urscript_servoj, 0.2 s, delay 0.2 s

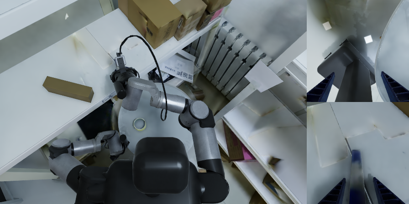R joints -97 -16 53 -78 -37 76 -27, 547 162 536, 76 33 -56, 34 -94 -10, 50. L joints -37 56 -77 -111 45 66 -33, 178 213 89, -6 5 -100, 76 -64 -8, 84. Camera 48 -12 1430, 34 1 -94, 0 -100 -1
servoj([-1.7005, -0.2740, 0.9224, -1.3544, -0.6530, 1.3202, -0.4637]) # right
rq_move(132) # right
servoj([-0.6467, 0.9792, -1.3526, -1.9291, 0.7903, 1.1531, -0.5693]) # left
rq_move(47) # left

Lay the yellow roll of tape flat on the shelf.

servoj([-1.7288, -0.3661, 0.8588, -1.6084, -0.7161, 1.5114, -0.3922]) # right
rq_move(44) # left
